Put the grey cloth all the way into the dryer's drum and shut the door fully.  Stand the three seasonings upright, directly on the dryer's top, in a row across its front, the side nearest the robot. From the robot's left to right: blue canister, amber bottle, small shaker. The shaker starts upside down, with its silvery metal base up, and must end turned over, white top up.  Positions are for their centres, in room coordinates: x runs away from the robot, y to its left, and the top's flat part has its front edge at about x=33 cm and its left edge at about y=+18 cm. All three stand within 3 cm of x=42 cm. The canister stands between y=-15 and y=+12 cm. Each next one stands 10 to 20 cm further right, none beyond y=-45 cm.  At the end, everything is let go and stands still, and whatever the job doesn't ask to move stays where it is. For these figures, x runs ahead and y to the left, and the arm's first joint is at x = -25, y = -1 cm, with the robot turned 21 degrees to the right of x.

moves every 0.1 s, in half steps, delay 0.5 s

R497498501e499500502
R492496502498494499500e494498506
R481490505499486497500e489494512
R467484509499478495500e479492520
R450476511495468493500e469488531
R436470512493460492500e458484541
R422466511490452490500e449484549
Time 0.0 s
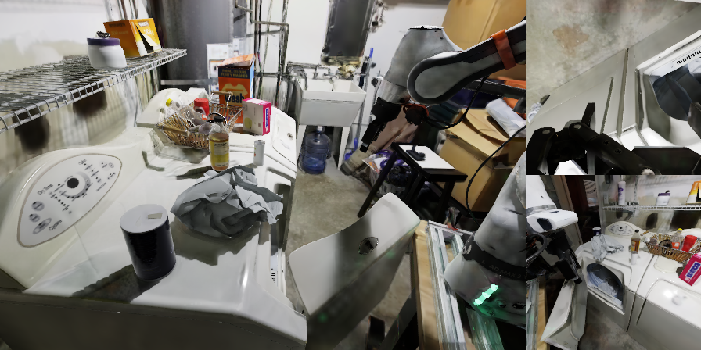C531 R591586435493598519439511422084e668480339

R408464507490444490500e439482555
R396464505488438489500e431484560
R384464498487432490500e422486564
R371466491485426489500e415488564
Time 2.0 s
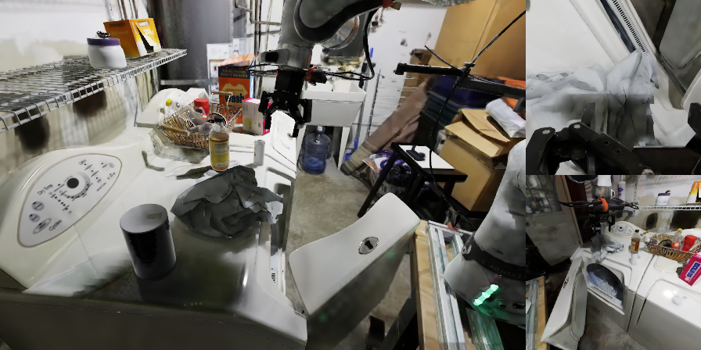C531 R513569407491598480585497447084e623480364

R476490482494484503500e478510506
R485490489495490501500
R491490495495494501500
R493490496
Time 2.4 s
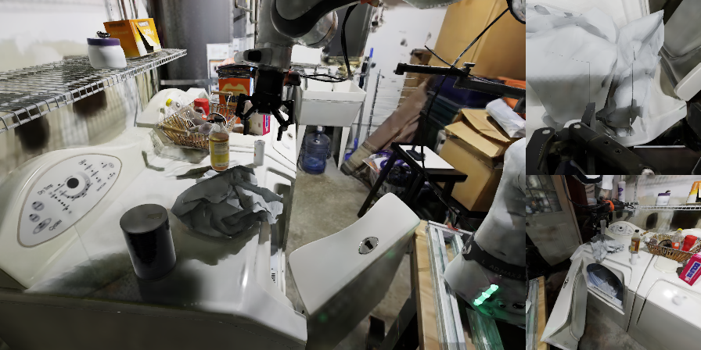C531 R504569399492596474595499468084e616483366

R495490497
R498492496
R497492498
R497496501
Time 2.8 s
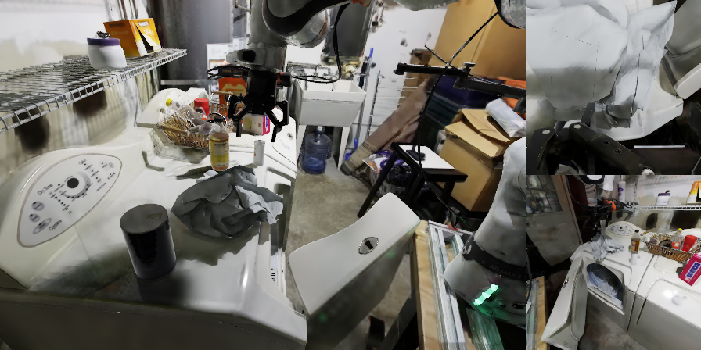C531 R501569396493596471597500475084e613485366

hold
hold
hold
hold
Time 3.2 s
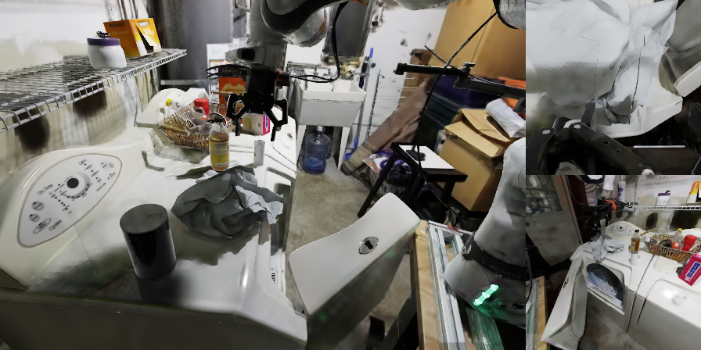C531 R500568395493595470597500476084e613485367

hold
hold
hold
hold
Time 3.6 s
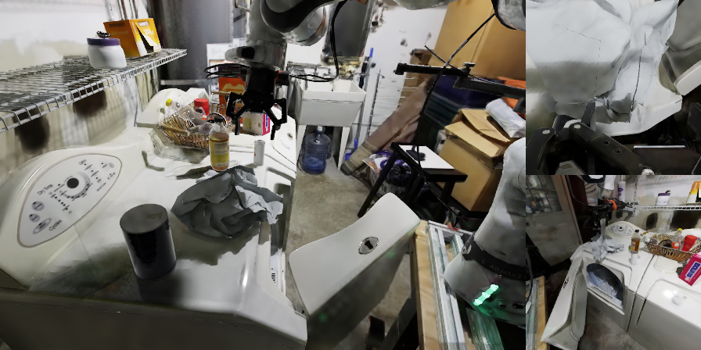C531 R500567396493595469597500477084e612485367

hold
R483532493495508501500
R467566486486514504500
R457596482484518504500
R453616485484520504500
R465614489491516504500
R477602492495510504500
R487588490500506504500
R493580489
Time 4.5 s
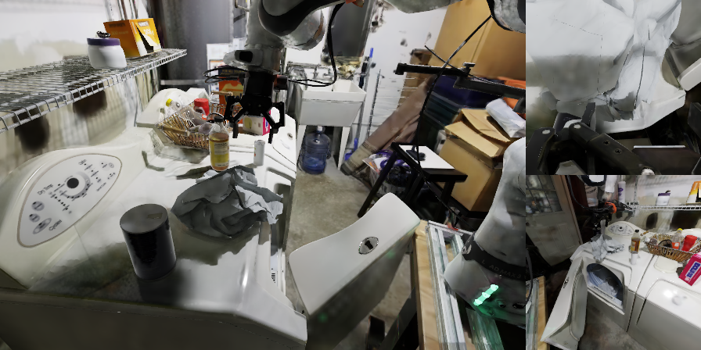C531 R497572393491593464596499473084e610487368

R496564491
R498552492
R499534495
R504528493
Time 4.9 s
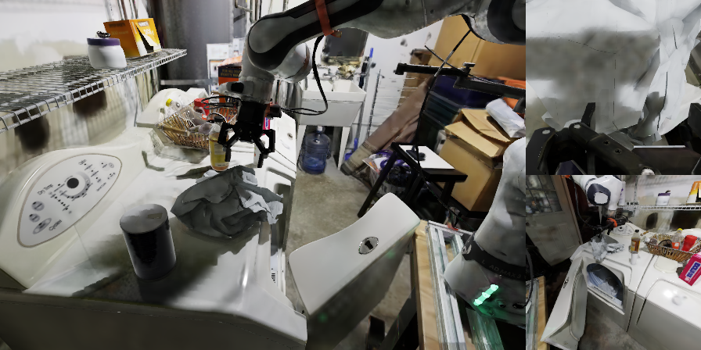C531 R493587392489591460595498468084e604490370

R505526491
R505526491
R505526491
R505526491
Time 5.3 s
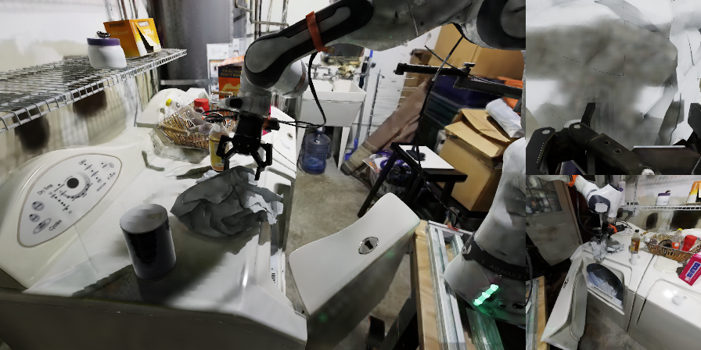C531 R492595392487591460594499467084e602492371

R508524491
R510522490
R510522490
R510518490
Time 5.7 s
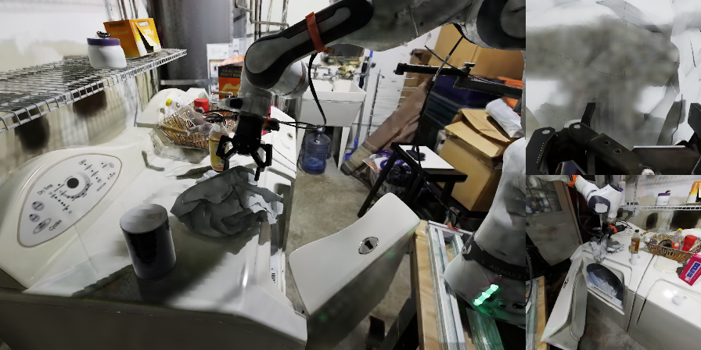C531 R491595392486591460594500466084e602492371

R510514490
R510514490500500500460
R510514490500500500460
R513514489499500497460
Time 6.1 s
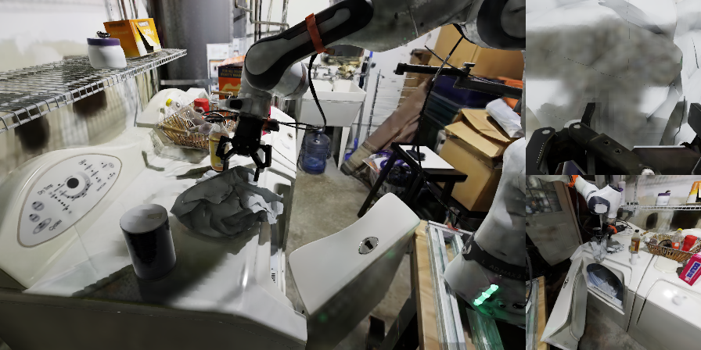C531 R491595392486591461594500466084e602492371

R516520488499498497460
R516526488499498495460
R516530488499498495460
R516530488499498495460
R516528488499498495460
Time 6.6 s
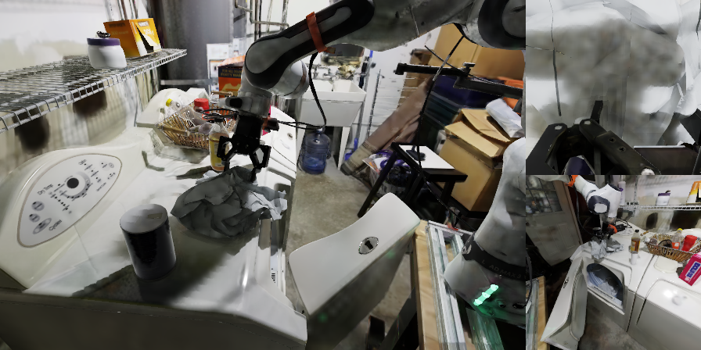C531 R490594392484591461594502466067e602492370

R516528488499498495460
R516528488
R516528488
R516528488
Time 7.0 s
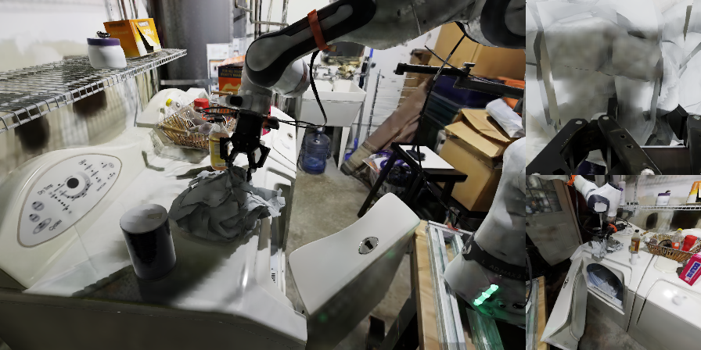C531 R490593392484591461594502466047e602491370

R516528488
R520486489
R526442487
R530402487
R533366491
R533344498
R536334505505502496490
R532378509505504496490
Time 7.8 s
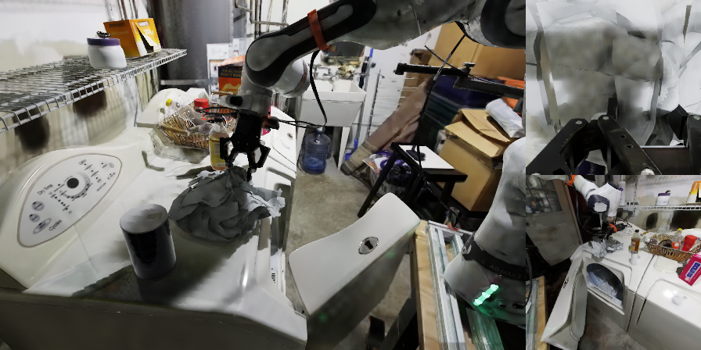C531 R490593392484591461594502466047e603491370

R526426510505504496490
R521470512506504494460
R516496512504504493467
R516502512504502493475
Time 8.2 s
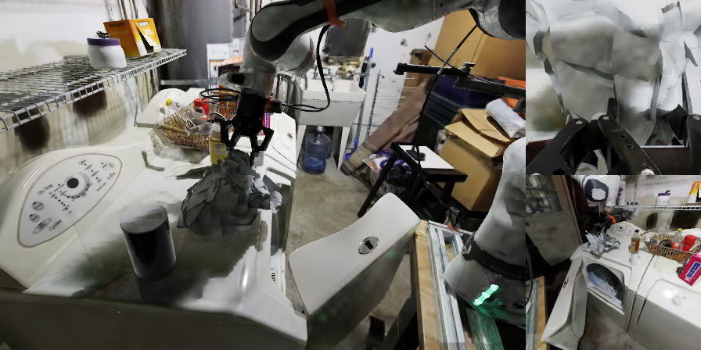C531 R492577389485590458595501468047e607488368

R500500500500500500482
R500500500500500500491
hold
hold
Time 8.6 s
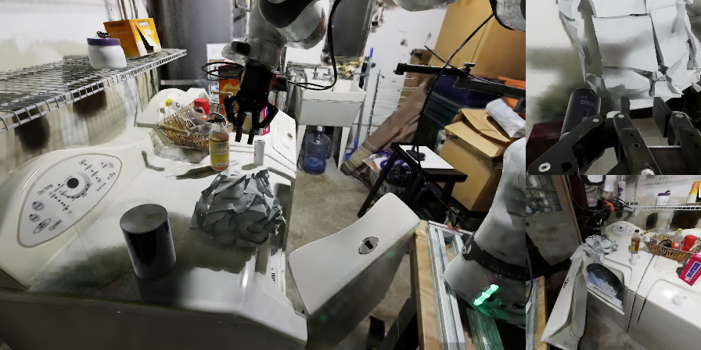C531 R494565389484590459595502468021e612485367

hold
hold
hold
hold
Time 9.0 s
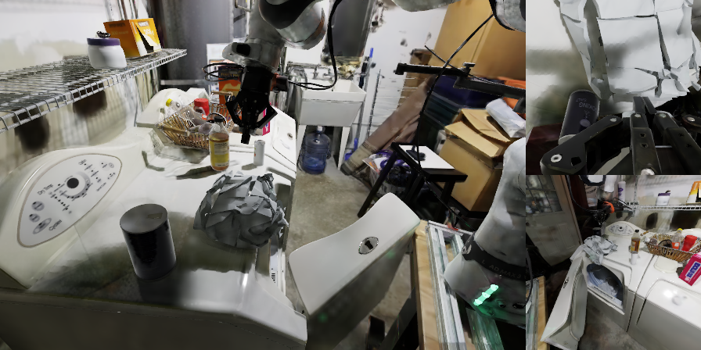C531 R494565389485590459595501468000e612485367

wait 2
R523514504501500514540
R548530509502500529540
R573544509501500542540
R597550507501500547540
R611548503502500549540
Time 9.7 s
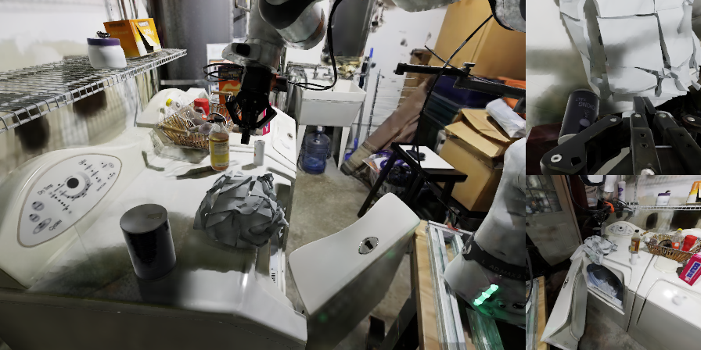C531 R494565389485590459595501468000e613485367

R615546501503500550540
R615546501505500551540
R614546503505500551536
R587530501504502537527
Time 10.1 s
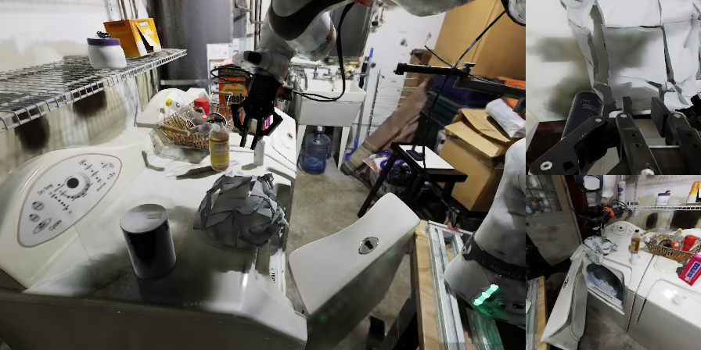C531 R497570392475588459594512468025e617483366

R558512499505502524518
R530496496505502512510
R510488494504502509500
R505488496503502506500
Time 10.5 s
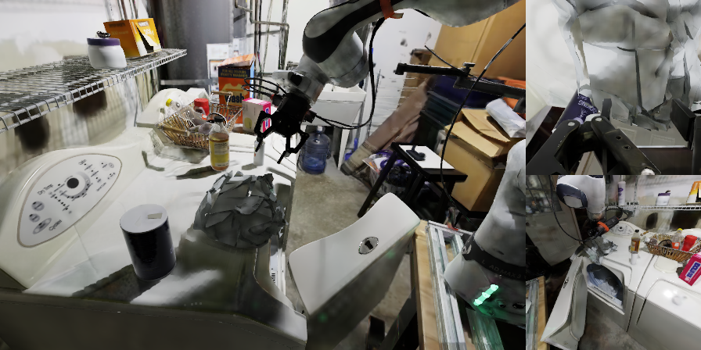C531 R512580393452577458587537469066e631478361

R503492495503502506500
R503494495
R503496495
hold
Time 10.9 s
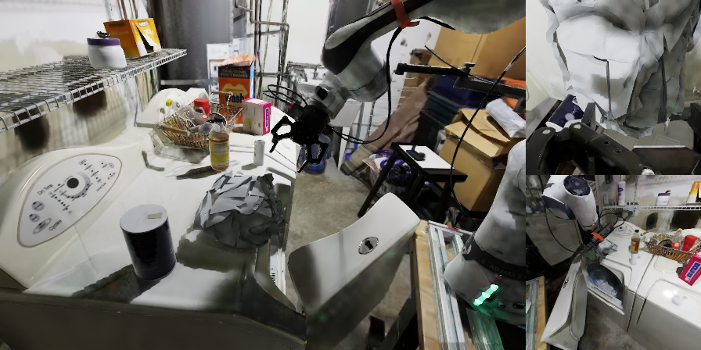C531 R519582394447574459585543468084e637477359

hold
hold
hold
hold
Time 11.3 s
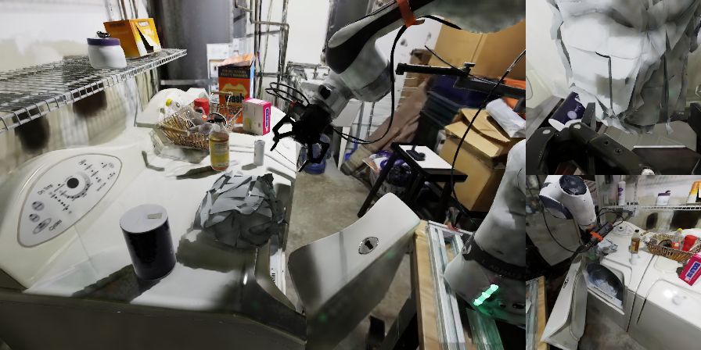C531 R519581393445573460583546468084e638477358

hold
hold
hold
hold
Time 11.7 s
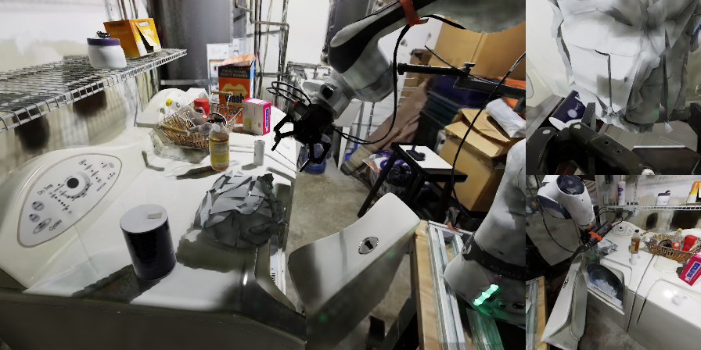C531 R519581393444573460583546468084e639476357

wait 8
R487518495
R475536488501500503500
R463552481
R456562480
R455566479503502502500
R452564479
R454556483
R458548485
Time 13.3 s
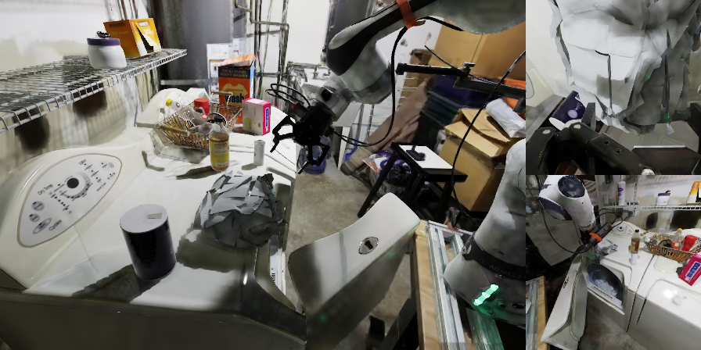C531 R518583392443572460582547468084e638477358

R464536491
R469526494
R479514497
R485506498
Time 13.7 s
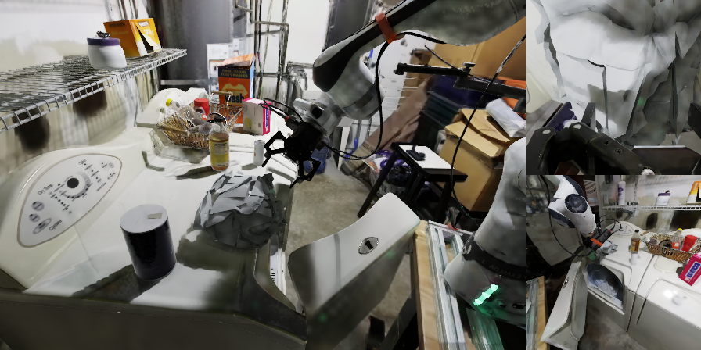C531 R513592388442572461582548467084e630478360

R489502499
R492502498
R494502499
R494502499
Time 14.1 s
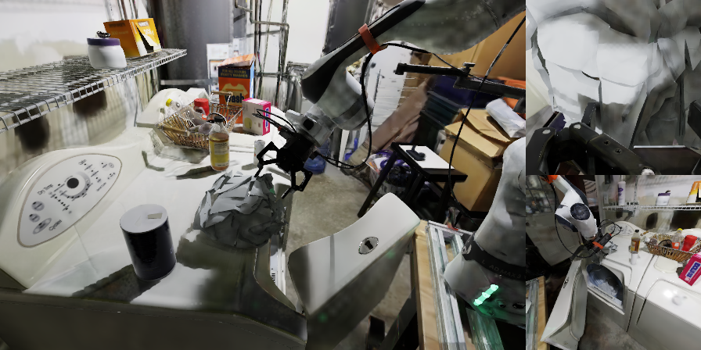C531 R508598386443572461582548467084e624480362

hold
hold
hold
hold
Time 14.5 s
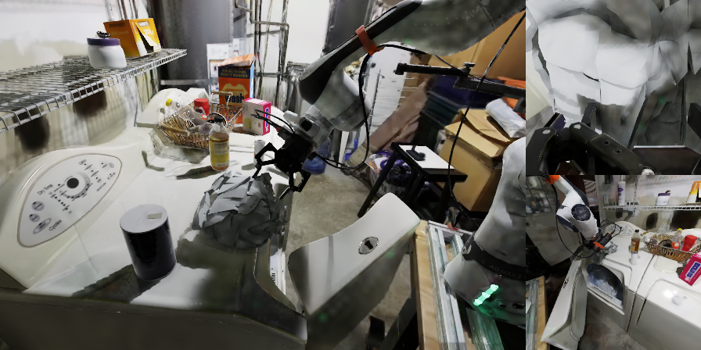C531 R507598386442572461581548467084e623480362

hold
hold
hold
hold
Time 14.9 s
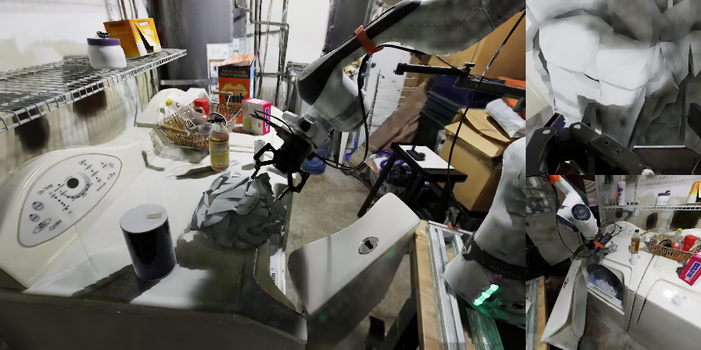C531 R507599385442572462581548468084e623480362

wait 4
R503498499500500500460
R503498499500500500460
R501500498500500500460
R504502498500500500460
R506506494500500500460
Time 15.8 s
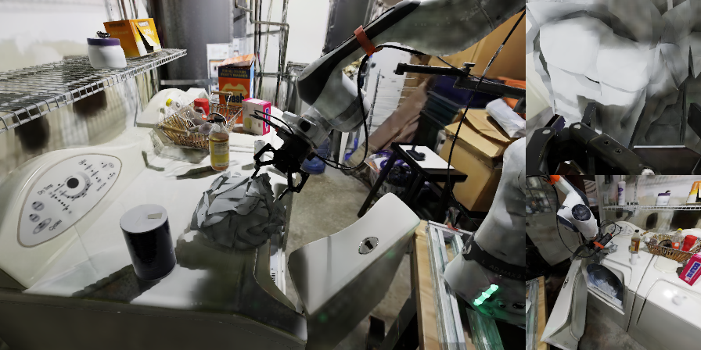C531 R507599386442572462581548468084e622480362

R507514492499500497460
R507516492499500497460
R507516492499500497460
R508516493
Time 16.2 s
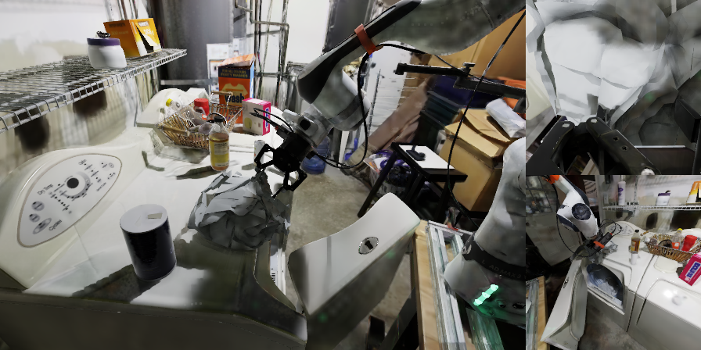C531 R506597386441572462581549468061e623480362

R508516493
R508516493
R508516493
R508516493
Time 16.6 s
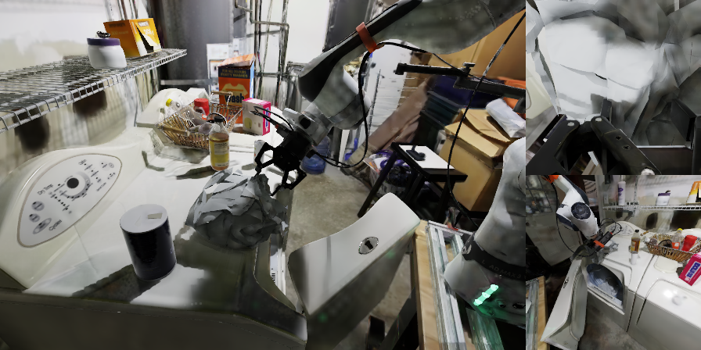C531 R506596386441571462580550467055e623480362

R508516493
R508516493
R508518493
R508518493
R508518493
R508518493
R508518493
R508518493
R510518494
R510518494
R510520494
R510520494
R510520494
R504514498500500491490
R498506499499500486490
R493500500500500479490
R486494504499500477490
R479486504500500475460
R473478507500502472460
R466468508499502469460
R464458507497502468460
R463452509498502467490
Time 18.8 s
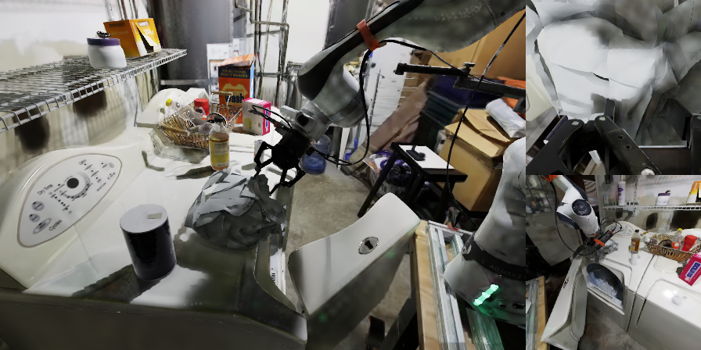C531 R505595386445575463583545467050e623480362

R465452512499504465490
R468450516499504465490
R467448518500504463490
R468446521500504463490
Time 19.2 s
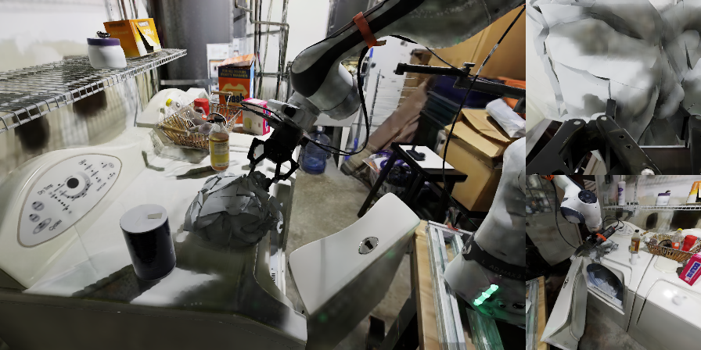C531 R501592387454581464588535468049e621481362

R468442521500506463490
R467440522503506463490
R466438524503506463490
R475456520505504471490
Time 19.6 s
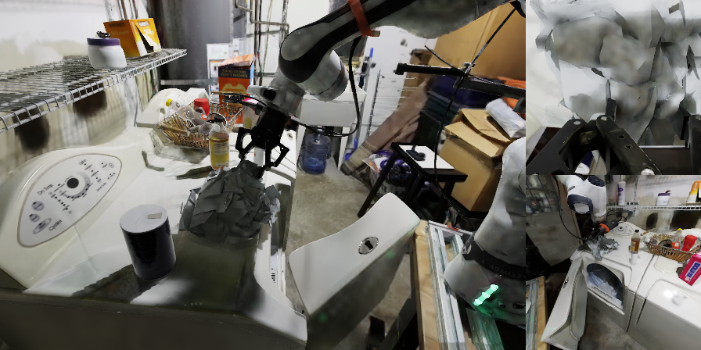C531 R497585388465586463591523467049e618482364

R485474519505504480490
R495492518505504487490
R504498514504504489490
R509496512506504490490
